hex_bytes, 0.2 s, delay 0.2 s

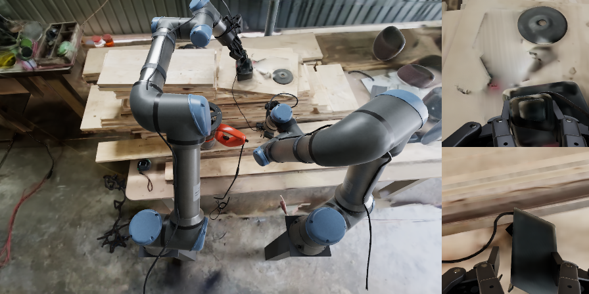R 217 1024 662, -2 94 35, 99 5 -9, 52. L 90 756 902, 61 79 -1, -5 3 -100, 40. Camera 1139, -2 87 48, 100 2 0

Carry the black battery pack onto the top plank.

7EE8037C1800800800DA58038037FD80980F806FFF
